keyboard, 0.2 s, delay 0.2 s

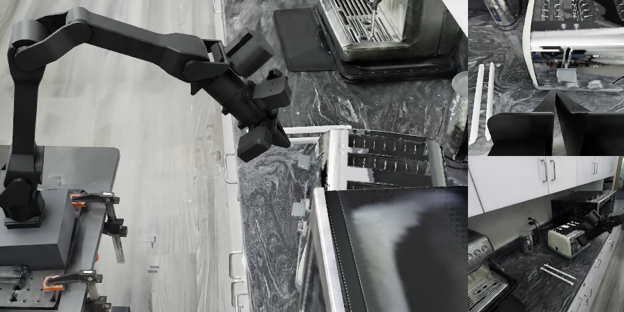R 93 706 806, 69 72 -9, -13 1 -99, 0. Camera 864, 0 68 74, 100 0 0

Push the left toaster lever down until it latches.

> d2 r2 s4
